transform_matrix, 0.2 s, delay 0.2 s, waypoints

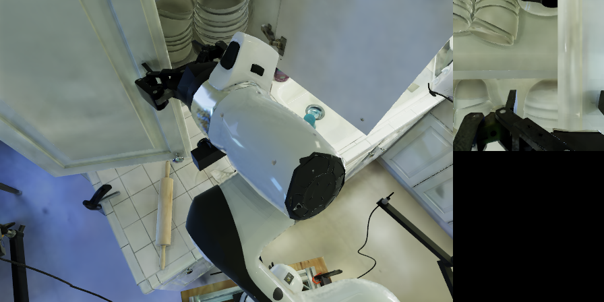R 426 103 840, 90 30 -33, -32 95 0, 83. Camera 56 98 1201, 44 -11 -89, -24 -97 0
matrix: -0.310 -0.320 0.896 0.426 -0.107 0.948 0.301 0.103 -0.945 -0.002 -0.328 0.840; gripper: 0.083

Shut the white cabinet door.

matrix: -0.309 -0.321 0.895 0.510 -0.107 0.947 0.303 0.105 -0.945 -0.002 -0.327 0.841
